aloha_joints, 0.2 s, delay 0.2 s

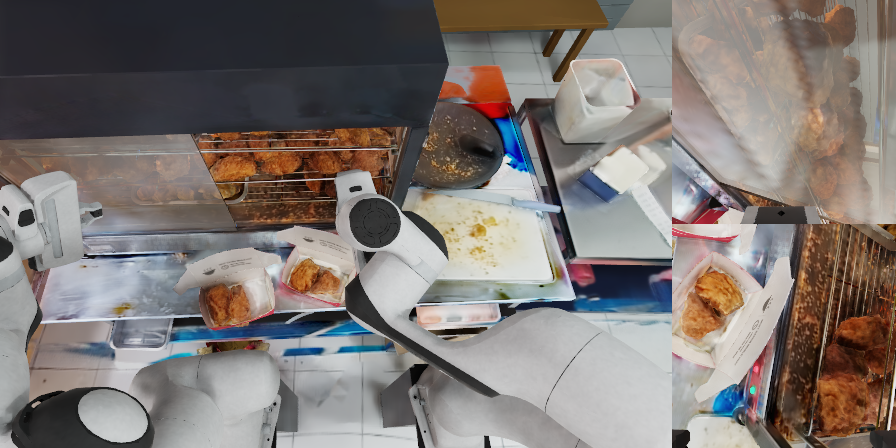R joints 33 -45 10 -161 -14 138 -5, 300 -24 369, 47 3 -88, 87 16 47, 78. L joints 5 -32 48 -143 -40 110 62, 331 493 396, 62 -61 -49, 39 -30 87, 0. Camera -82 33 1100, 46 -2 -89, -4 -100 1
[0.094, -0.567, 0.838, -2.493, -0.702, 1.926, 1.077, 0.00, 0.572, -0.785, 0.167, -2.806, -0.246, 2.408, -0.087, 1.00]

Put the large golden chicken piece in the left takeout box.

[-0.070, -0.434, 1.075, -2.381, -1.129, 2.104, 1.256, 0.00, 0.586, -0.621, 0.176, -2.827, -0.587, 2.908, -0.451, 1.00]
